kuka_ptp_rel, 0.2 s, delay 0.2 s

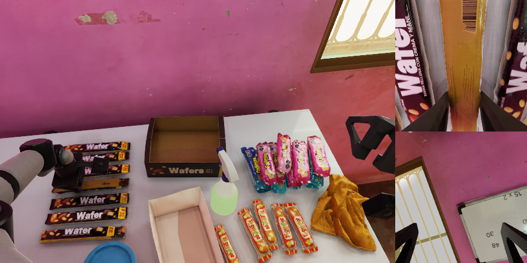R joints 39 64 126 -141 14 -51 -72, 281 -266 415, 92 2 -39, 12 93 34, 89. L joints -71 43 -90 -57 11 -1 -56, 482 355 20, 0 -1 -100, -100 3 0, 32. Camera 11 62 778, 64 -8 -77, -13 -99 0

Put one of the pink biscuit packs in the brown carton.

L: PTP_REL {A1 -0.07, A2 0.07, A3 0.16, A4 0.23, A5 0.19, A6 -0.46, A7 -0.55}
L: GRIP(43.1)
